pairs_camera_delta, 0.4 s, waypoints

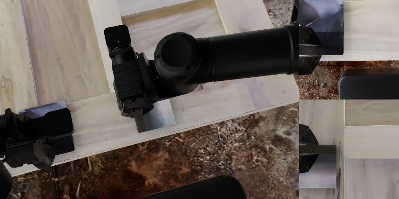R -31 26 792, -1 29 96, 97 -23 8, 20. L -245 126 765, 1 27 96, 24 94 -26, 20. Camera 797, 0 -28 -96

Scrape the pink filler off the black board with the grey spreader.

R: position x=+0 y=-1 z=+11 rotation rx=+0.4 ry=+0.3 rz=-0.2 grip=-20 | L: position x=-4 y=+4 z=+7 rotation rx=-0.4 ry=-0.3 rz=-0.4 grip=-20
